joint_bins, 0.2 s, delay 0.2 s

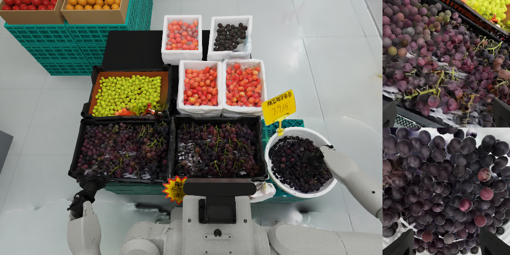R joints -50 -92 83 103 37 37 47, 384 -550 107, 0 0 -100, 49 87 0, 59. L joints -53 22 51 -132 78 46 -7, 288 534 245, 80 1 -60, 31 -86 40, 89. Camera 63 59 1325, 40 2 -91, 2 -100 -2

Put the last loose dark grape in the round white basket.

done
